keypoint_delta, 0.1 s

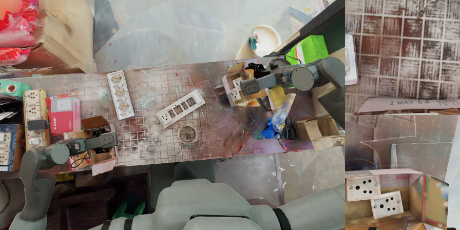R 312 746 221, -27 94 23, -27 -30 91, 70. L -257 812 -23, 34 93 11, 21 3 -98, 57. Camera 927, 1 100 10, 100 -1 0

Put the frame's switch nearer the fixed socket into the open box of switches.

R500500500501501496499499504 L481508494488502507493504484
